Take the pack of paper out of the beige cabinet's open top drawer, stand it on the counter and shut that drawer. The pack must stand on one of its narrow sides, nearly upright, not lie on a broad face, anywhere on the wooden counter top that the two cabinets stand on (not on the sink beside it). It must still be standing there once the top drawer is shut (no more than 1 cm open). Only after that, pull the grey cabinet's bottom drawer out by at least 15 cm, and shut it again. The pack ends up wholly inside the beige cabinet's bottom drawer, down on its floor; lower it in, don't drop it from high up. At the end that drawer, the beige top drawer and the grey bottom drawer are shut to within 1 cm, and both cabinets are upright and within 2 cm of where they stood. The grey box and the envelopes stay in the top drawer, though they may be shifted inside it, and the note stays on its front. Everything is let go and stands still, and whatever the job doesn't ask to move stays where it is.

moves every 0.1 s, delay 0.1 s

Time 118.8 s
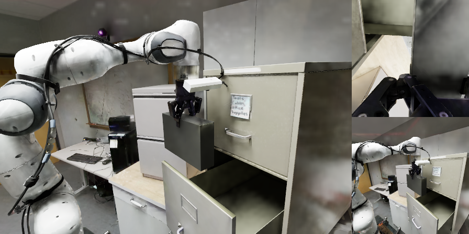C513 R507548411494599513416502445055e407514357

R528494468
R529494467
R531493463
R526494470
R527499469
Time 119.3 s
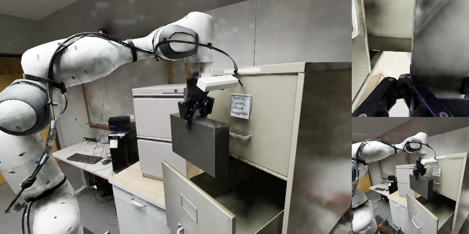C513 R516547398494599512416502445055e411515358

R525504471
R524506473
R519505480
R515508487
R511511493
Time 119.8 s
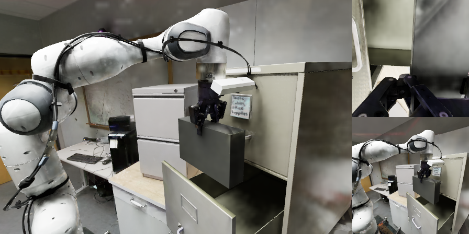C513 R523549388493599511416501445055e416515360

R509512496
R509513496
R508514495
R508513495
R507513494
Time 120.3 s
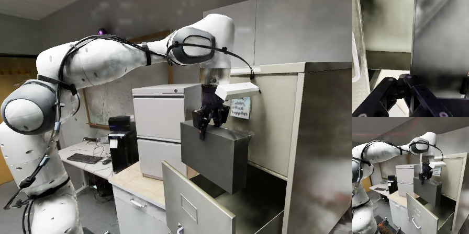C513 R525553386492599510417499445055e417515361

R507512494
R506512494
R505510495
R504507496
R504504497
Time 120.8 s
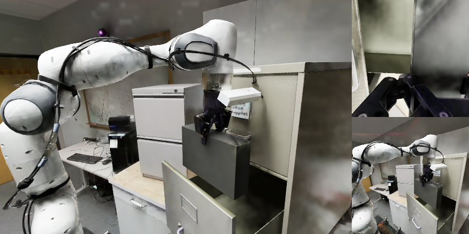C513 R526557385492599510417499445055e417515360

R503503497
R503502497
R502502497
R501501498
hold
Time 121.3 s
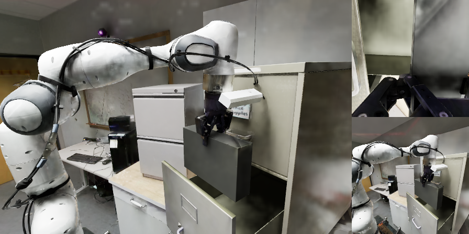C513 R527557384492599511416499446055e417515360

hold
R499499502
R499499503
R499499503
R499499503
R499500502
R499500502
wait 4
R500515501
R500530501
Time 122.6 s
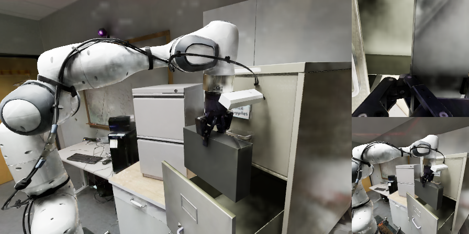C513 R527558385493599512416500446055e417515360

R499542500
R498550499
R496552498
R495550498
R494548497
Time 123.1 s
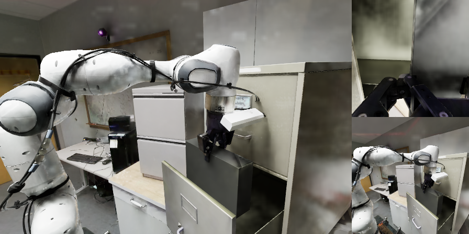C513 R528573385492599513415500447055e415515359

R494547496
R494546495
R494546495
R494546494
R494546494
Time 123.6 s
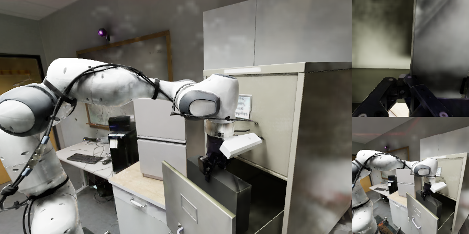C513 R528592386493599513415500448055e415515359

R495546493
R496547493499497500490
R497548493499497500490
R498545493499496501490
R499542493500496501490
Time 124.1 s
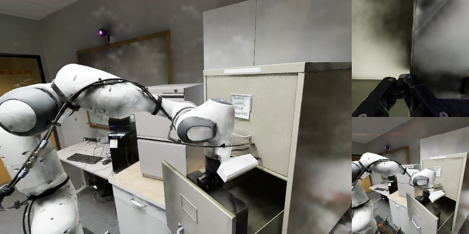C513 R527608386494599512414501449055e415515359

R499534493500497501490
R500528493500497501490
R500521493500497501490
R499517493501497501490
R499511493501497501490
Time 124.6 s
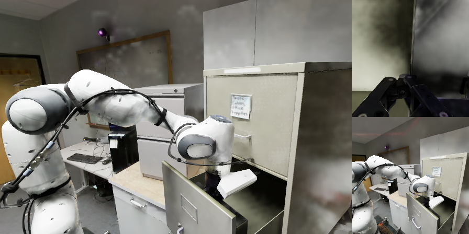C513 R527622387494599511414500449055e419516361

R498506492501496501490
R498505492500496501523
R498505492500496501523
R498505492500496501523
R496507492500497502516
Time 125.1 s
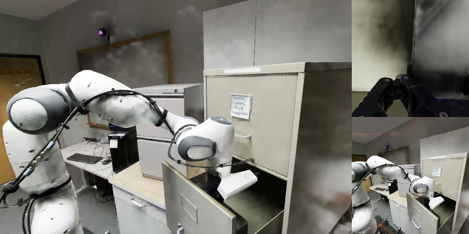C513 R528623387495599512414502449062e420516362

R494512492499497503507
R493514494499498504500
R493514496499499504500
R494512498499500503500
R495508499
